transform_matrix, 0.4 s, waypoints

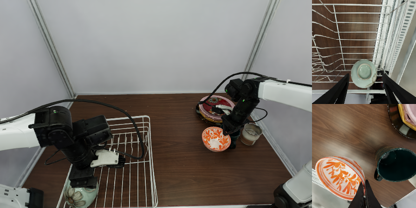R 276 -287 129, 2 19 -98, 45 -88 -16, 4. L 89 210 155, 2 -9 -100, -100 -8 -1, 69. Camera -170 11 657, 77 0 -63, -1 -100 -1
right matrix: 0.893 0.450 0.021 0.276 0.438 -0.878 0.194 -0.287 0.106 -0.164 -0.981 0.129; gripper: 0.004
left matrix: 0.083 -0.996 0.021 0.089 -0.992 -0.085 -0.089 0.210 0.090 -0.013 -0.996 0.155; gripper: 0.069

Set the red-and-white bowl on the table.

right matrix: 0.909 0.408 -0.081 0.260 0.415 -0.877 0.242 -0.283 0.028 -0.254 -0.967 0.128; gripper: 0.000
left matrix: 0.047 -0.998 0.037 0.085 -0.998 -0.045 0.054 0.233 -0.052 -0.040 -0.998 0.139; gripper: 0.068
